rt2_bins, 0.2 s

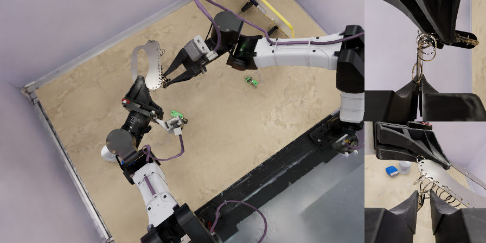R 405 142 228, -1 100 -1, 95 2 31, 18. L 429 200 248, 56 -83 4, -2 -7 -100, 2. Camera 159 252 809, 20 -14 -97, -55 -83 0

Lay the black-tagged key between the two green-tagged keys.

0 128 129 128 125 131 130 236 129 128 128 128 128 128 255
